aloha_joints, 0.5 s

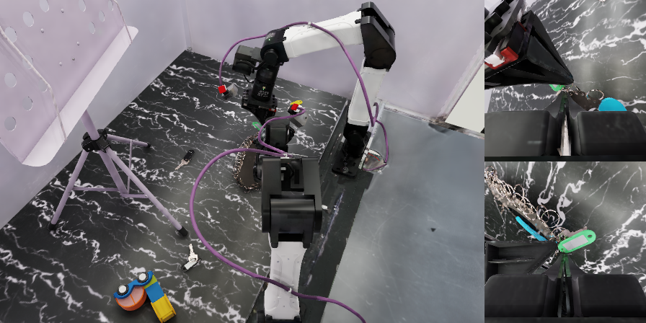R joints 14 91 69 -58 -17 -6, 261 -194 105, 7 32 -95, 37 -89 -27, 2. L joints -65 112 60 32 0 39, 253 -171 99, 40 -85 -35, -80 -13 -59, 2. Camera -4 472 844, 28 -55 -79, -89 -45 0
[-1.128, 1.951, 1.048, 0.556, 0.005, 0.685, 0.02, 0.242, 1.594, 1.197, -1.017, -0.305, -0.105, 0.02]

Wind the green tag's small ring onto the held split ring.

[-1.146, 1.959, 1.031, 0.589, -0.029, 0.834, 0.00, 0.264, 1.793, 1.388, -1.216, -0.281, -0.133, 0.00]
